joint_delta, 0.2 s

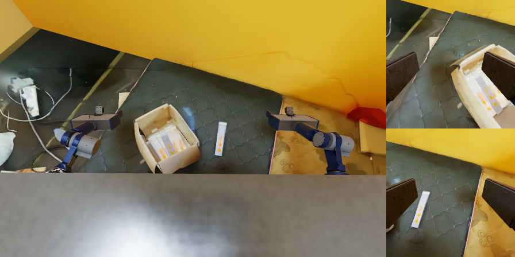R joints -103 78 102 -102 23 46 -11, 563 -394 408, 72 0 -69, -1 -100 -1, 86. L joints -77 -89 104 -102 17 45 -22, 561 383 403, 72 0 -70, 2 -100 2, 86. Torso joints 231. Base. Camera 119 -2 1138, 45 0 -89, 1 -100 0

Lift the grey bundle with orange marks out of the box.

B508496499
